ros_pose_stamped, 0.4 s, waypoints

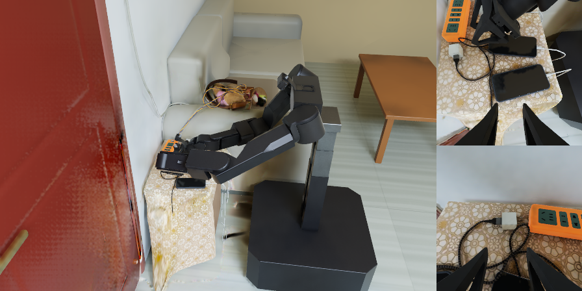R 594 -47 75, 80 5 -60, 8 -100 1, 46. L 537 128 138, -9 -70 -71, -99 11 2, 28. Camera 162 1500 1239, 11 -82 -56, -99 -14 0
right_pose: {position: {x: 0.5944, y: -0.0469, z: 0.0747}, orientation: {x: -0.894, y: -0.038, z: -0.447, w: 0.012}}
right_gripper: {position: 0.0458}
left_pose: {position: {x: 0.5366, y: 0.1280, z: 0.1378}, orientation: {x: 0.619, y: -0.688, z: 0.247, w: 0.288}}
left_gripper: {position: 0.0284}

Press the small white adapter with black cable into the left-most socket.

right_pose: {position: {x: 0.6160, y: -0.0468, z: 0.0641}, orientation: {x: -0.903, y: -0.049, z: -0.425, w: 0.022}}
right_gripper: {position: 0.0527}
left_pose: {position: {x: 0.5363, y: 0.1278, z: 0.1391}, orientation: {x: 0.616, y: -0.691, z: 0.247, w: 0.286}}
left_gripper: {position: 0.0285}
